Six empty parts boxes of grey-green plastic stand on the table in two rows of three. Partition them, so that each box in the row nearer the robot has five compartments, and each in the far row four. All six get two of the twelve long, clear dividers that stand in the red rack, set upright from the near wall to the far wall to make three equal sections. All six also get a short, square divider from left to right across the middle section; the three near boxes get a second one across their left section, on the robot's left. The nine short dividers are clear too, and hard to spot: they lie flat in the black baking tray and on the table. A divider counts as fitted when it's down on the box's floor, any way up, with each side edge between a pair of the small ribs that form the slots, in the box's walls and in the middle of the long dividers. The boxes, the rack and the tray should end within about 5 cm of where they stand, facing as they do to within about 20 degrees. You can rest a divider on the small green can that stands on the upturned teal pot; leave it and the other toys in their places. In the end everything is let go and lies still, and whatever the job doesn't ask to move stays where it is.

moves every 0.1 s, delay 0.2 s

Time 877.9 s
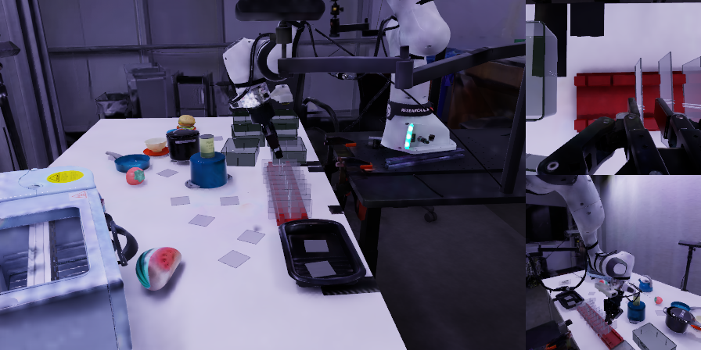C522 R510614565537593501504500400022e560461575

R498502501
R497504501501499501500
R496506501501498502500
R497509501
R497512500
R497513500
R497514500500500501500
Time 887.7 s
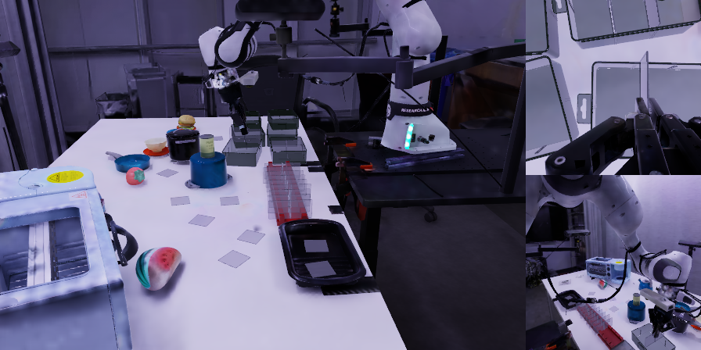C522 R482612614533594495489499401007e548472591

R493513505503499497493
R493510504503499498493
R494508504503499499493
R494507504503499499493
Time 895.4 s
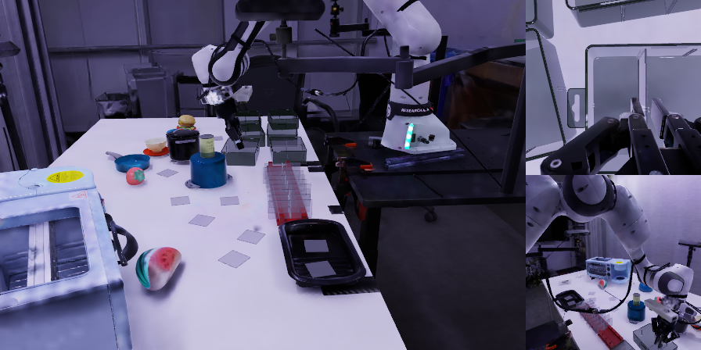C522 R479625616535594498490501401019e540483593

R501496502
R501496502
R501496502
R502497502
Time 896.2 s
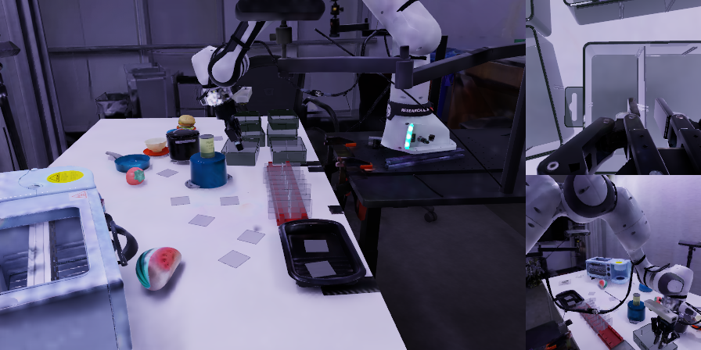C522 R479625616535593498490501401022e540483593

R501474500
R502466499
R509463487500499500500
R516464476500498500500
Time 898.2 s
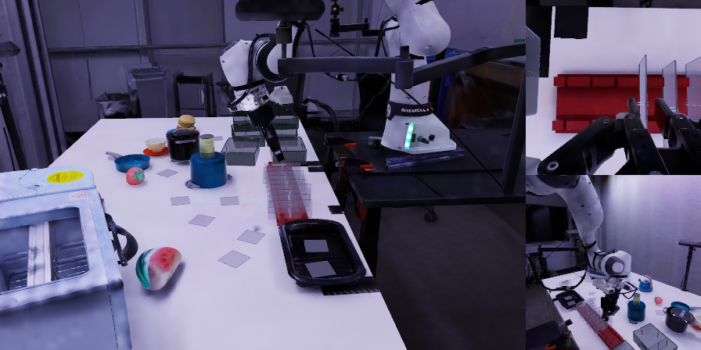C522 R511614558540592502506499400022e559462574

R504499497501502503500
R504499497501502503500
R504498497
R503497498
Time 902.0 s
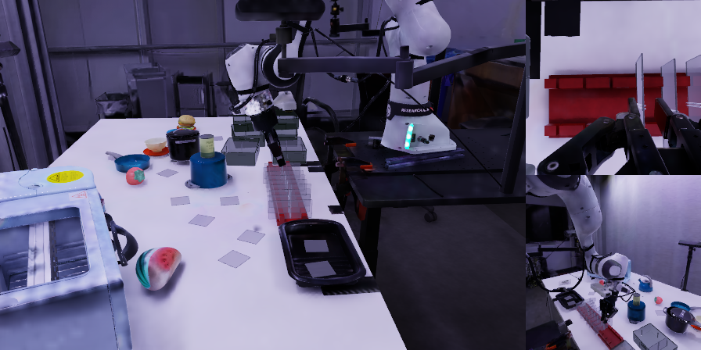C522 R512618557536593502504500400022e558463573

R502509502
R502509502500498499500
R501506502
R500504502
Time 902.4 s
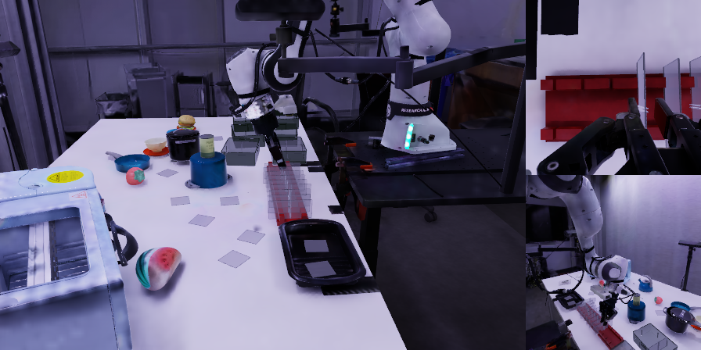C522 R512620557536593502504500400022e557464573

R499502501
hold
R499500501499499500478
R500499501499499500478
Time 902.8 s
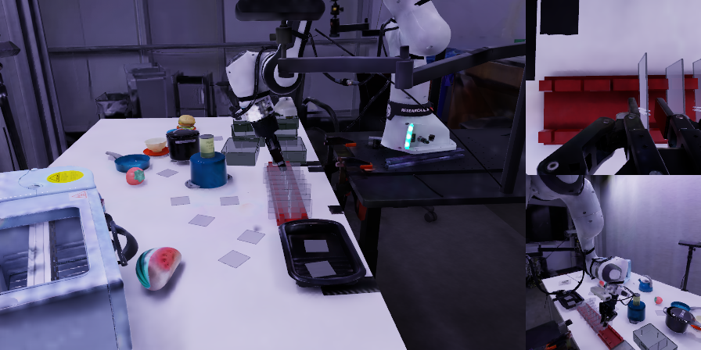C522 R512622557537593502505501400022e556465573

R500499501499499500481
R500500501499499500490
R500500501500500500493
R500500501500500500493
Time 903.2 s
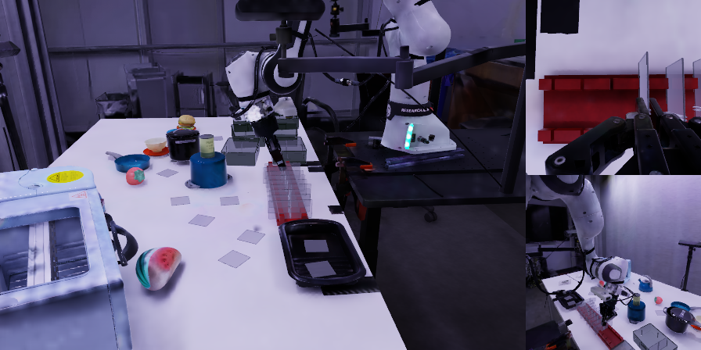C522 R512622557537593502505500400008e556465573

R500500501500500500493
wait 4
R500495501
R500490501
R500484501
R501477501
R498469506500501500493
R496462511
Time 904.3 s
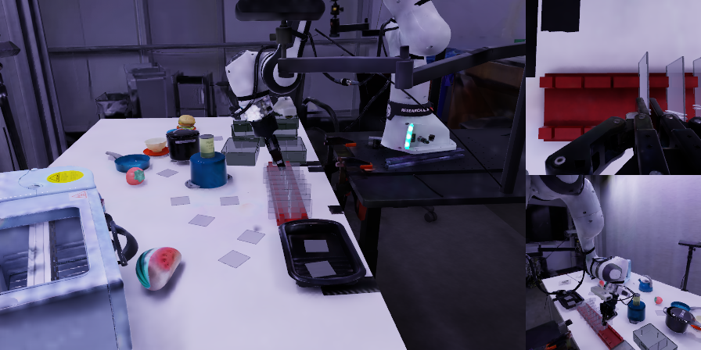C522 R512621557536593502506500400008e556465573

R487460524500502501493
R480461535500503502493
R471467547500504503493
R465472555500505504493
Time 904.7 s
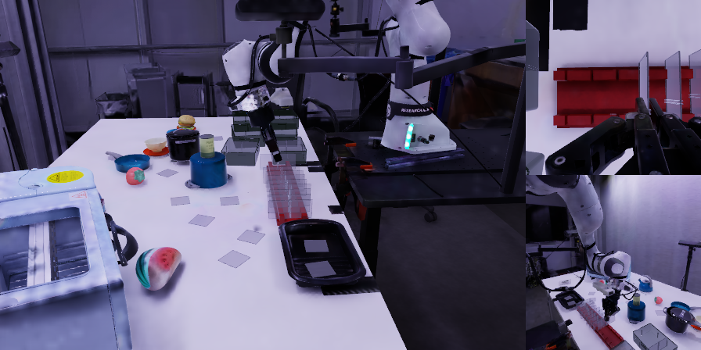C522 R508614561535594501504500400008e560462575

R459480560501506504493
R456486562501506505493
R456491558501505504493
R457497554500505503493
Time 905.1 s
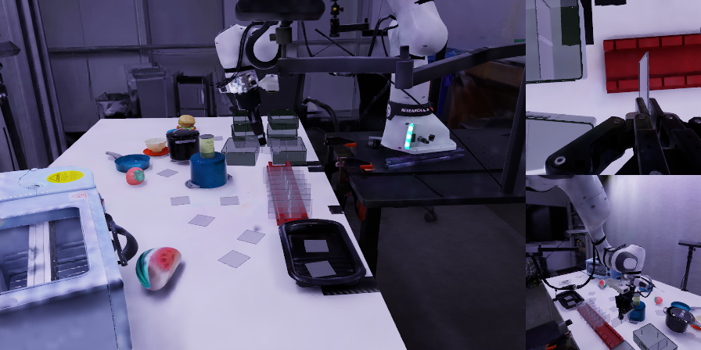C522 R496607578528596499498500400007e561460580

R460501547500504502493
R463504542500504501493
R469510533500503501493
R474515526
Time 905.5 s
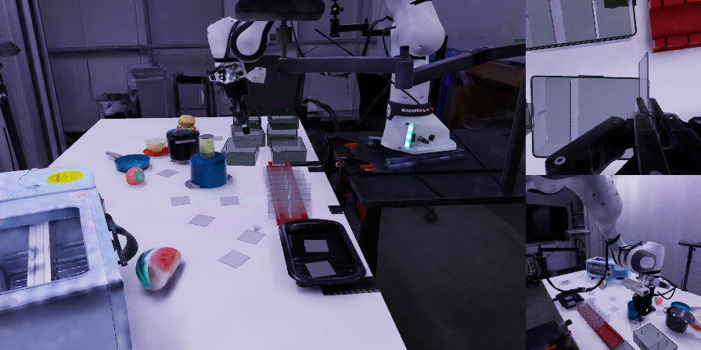C522 R483605596522598499492500400007e558463585

R483520514
R489523505
R493517499
R494510496
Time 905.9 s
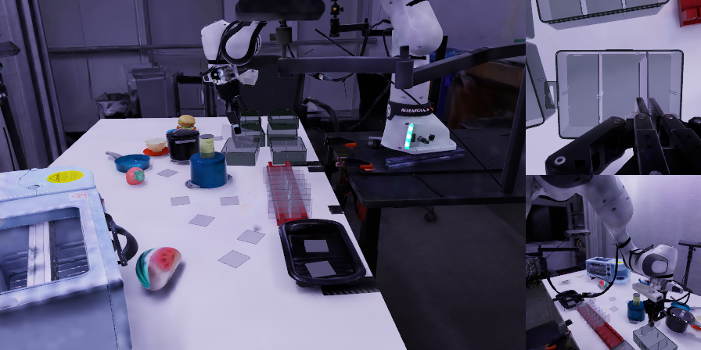C522 R477609604521598499490501400007e553467588

R495504496
R495500496
R496499496
R497500496
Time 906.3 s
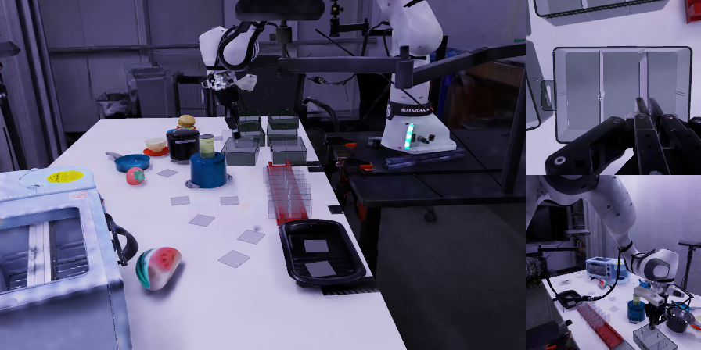C522 R477612605522598499491501400007e550470589

R498501495
R499501496
R499501497
hold
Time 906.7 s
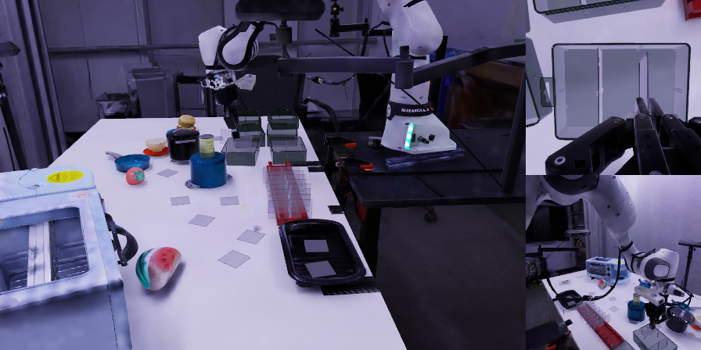C522 R476612604521598498491500400007e550470589

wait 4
R504500501
R507501500
R510501500
R512502500
R514502500
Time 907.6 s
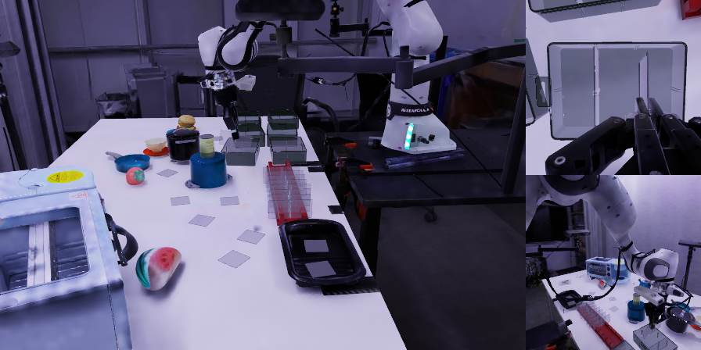C522 R476612604522598498490500400007e550470588

R515501499500500499493
R513500499499500497493
R511500499499500495493
R508500500499500492493
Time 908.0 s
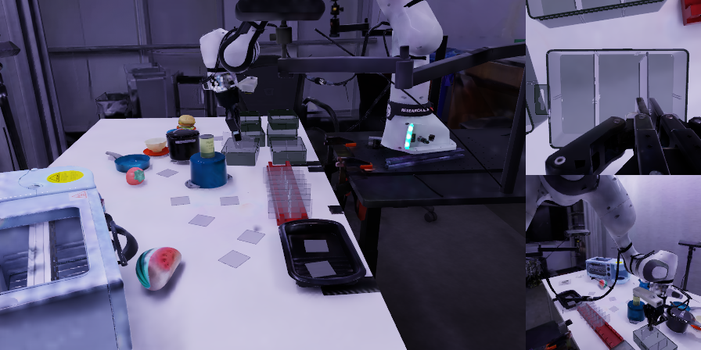C522 R478614604523597498490500400007e549471588

R506501501499500490493
R501503501499500489493
R498504502499500489493
R498506502500500491493
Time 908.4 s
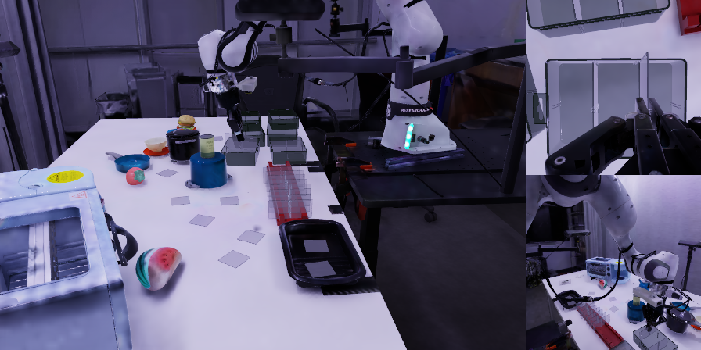C522 R480614603528596497490499400007e548472588

R498506502500500493493
R500504502500500495493
R501501502500500497493
R502498502
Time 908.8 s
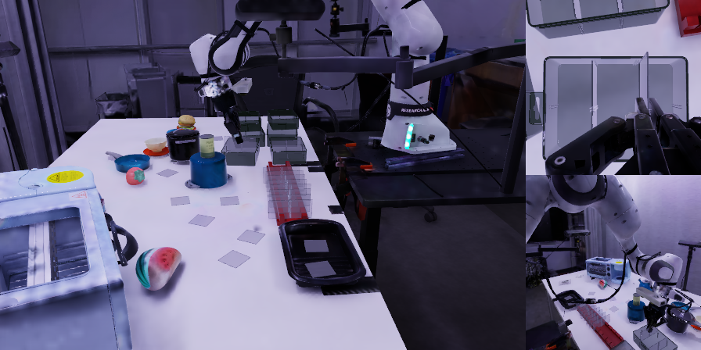C522 R479616603535594496491499400007e545476589

R502497502
R503496502
R503497502
R502498502
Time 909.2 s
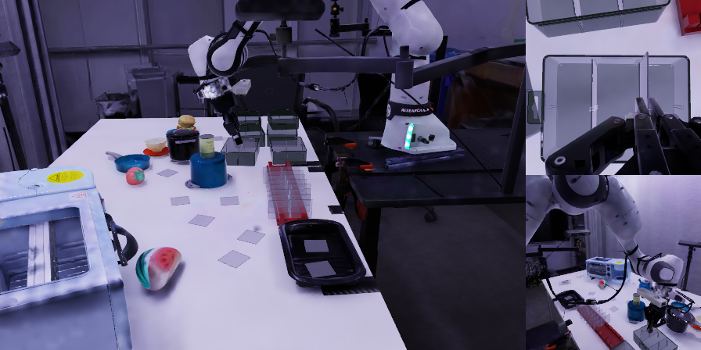C522 R478616603536593496491499400007e544477589

R502499502
hold
hold
hold
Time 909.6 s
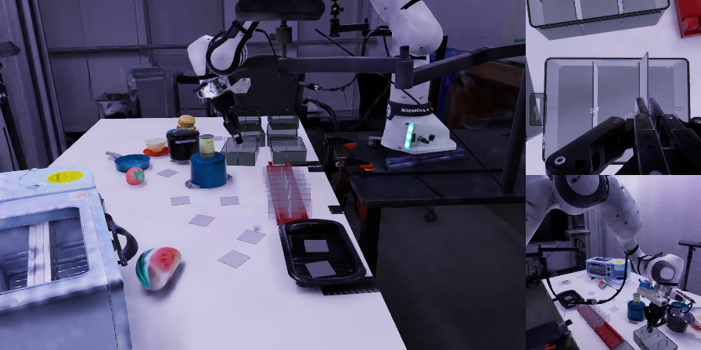C522 R479616603537593496491499400007e544477589

hold
R500503501
R499506500
R499507500
R499507500
R498505500
R498504500
R497503501
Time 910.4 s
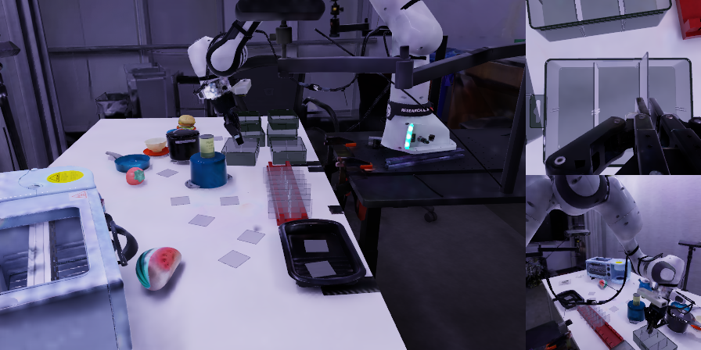C522 R479617604537593495490499400007e544477589

R497503500
R497503500
R498503500
R498502500
R498501500
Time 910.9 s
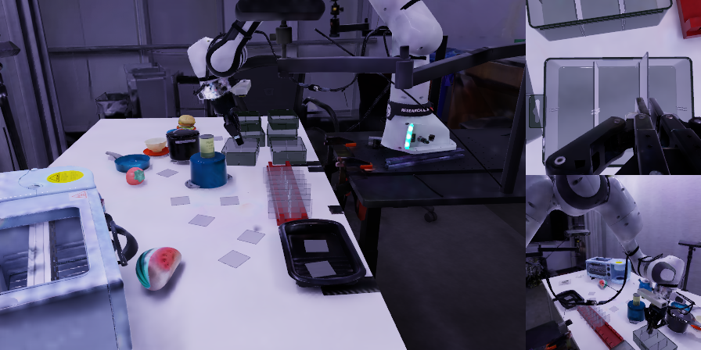C522 R479617604537593496490499400007e543478589

R498501500
hold
hold
hold
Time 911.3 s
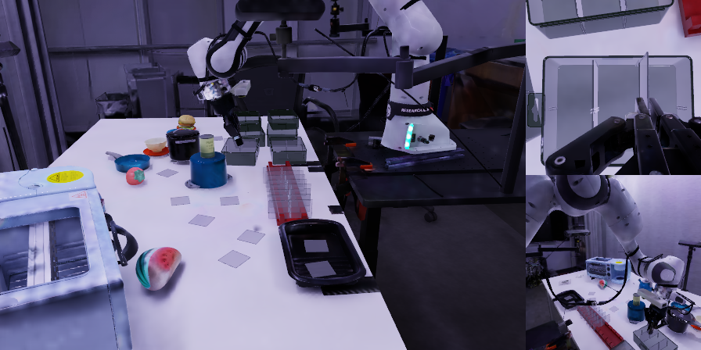C522 R479618604537593496491499400007e543478589

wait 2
R500502500
R498505500
R497508500501500501493
R497508500
R498509500
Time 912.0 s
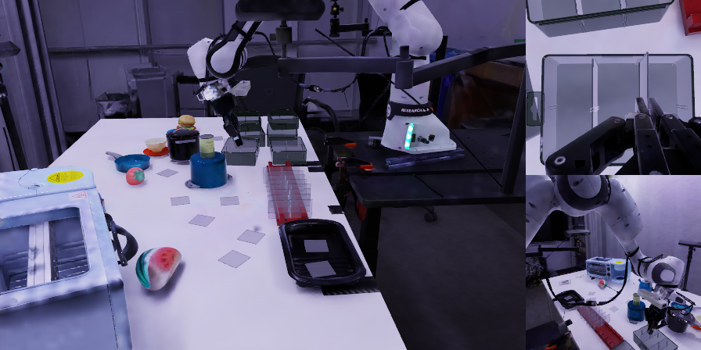C522 R478618604536593496491499400007e543478589

R498509500
R498510500
R498507500
R499507500
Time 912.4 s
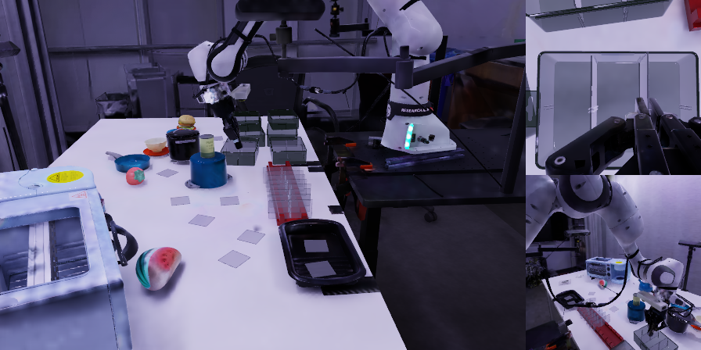C522 R478621604536593496491499400007e542480589

R499508500
R500509500500500499493
R500507500
R499505500
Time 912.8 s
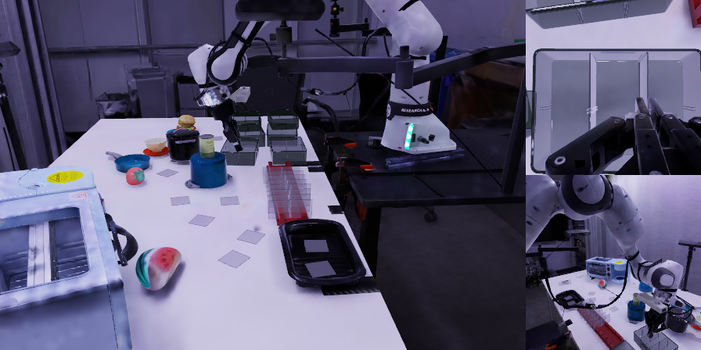C522 R478623604536593496491500400007e541481590

R500500500
hold
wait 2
R500500500500500500515
R500500500500500500515
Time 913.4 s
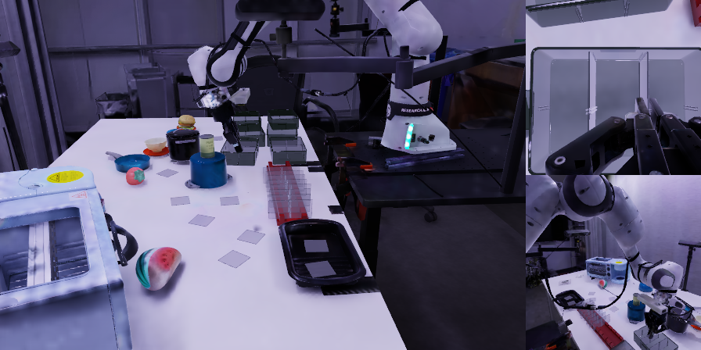C522 R478624604536593496491500400007e540482590

R500500500500500500515
R500500500500500500506
hold
hold
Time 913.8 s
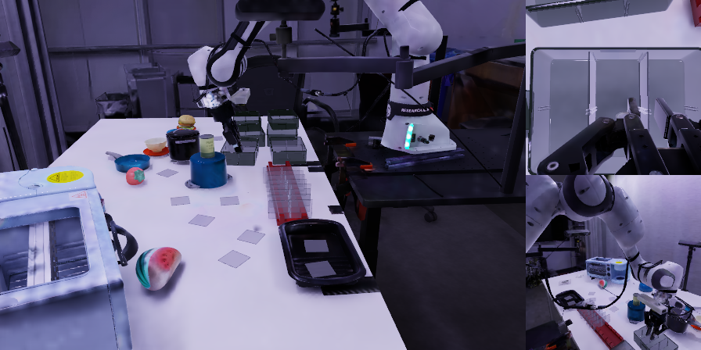C522 R478624604536593496491500400022e540482590

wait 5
R500493500
R500486500
R501476500
R503467500
R512462488
R520461477500499499500
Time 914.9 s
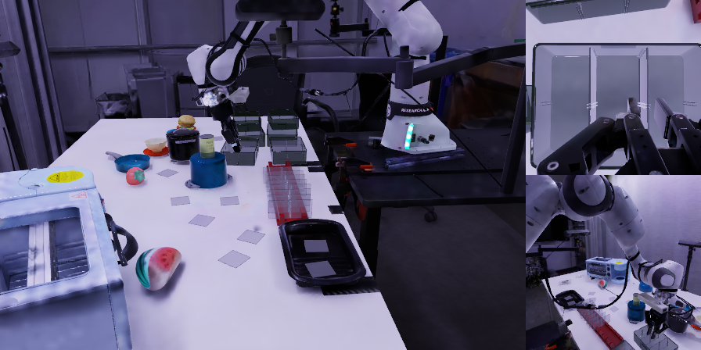C522 R477622604535594497492500400022e541481589

R533470460500498499500
R544479446501497498500
R554486434502496498500
R558490427502495499500
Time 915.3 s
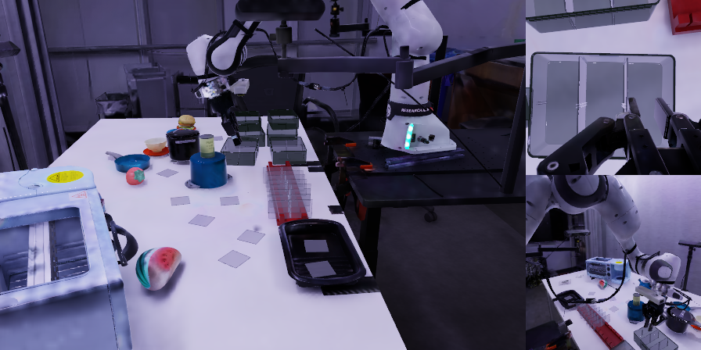C522 R478615598535593496494498400022e545476588

R558491427502495501500
R557491431502496501500
R553490439502497502500
R549490446502498502500
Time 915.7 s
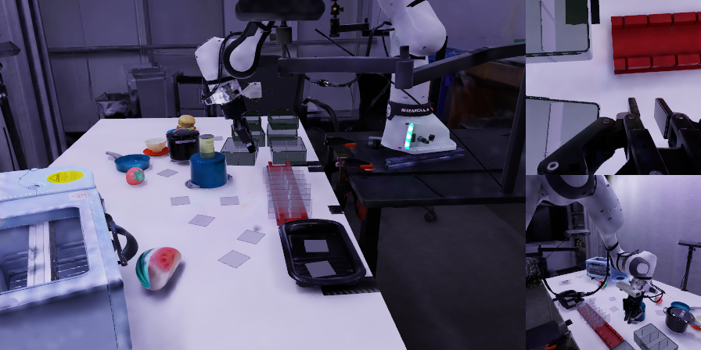C522 R491614575538592498500498400022e550469581

R544491454
R540491460502500502500
R533496468
R528500474501501501500
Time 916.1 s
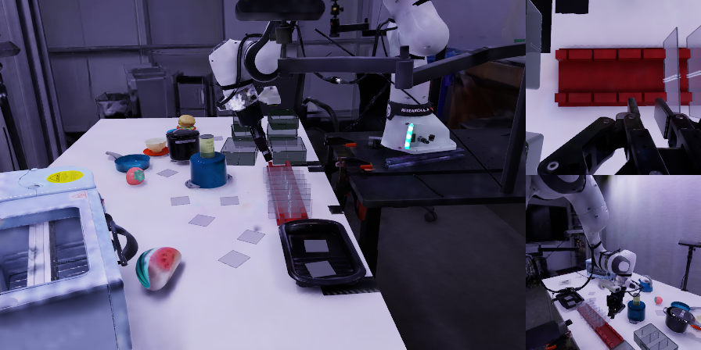C522 R503614557538593502506499400022e556465575

R520500485
R514498493
R510496498500503501500
R508496500500503501500
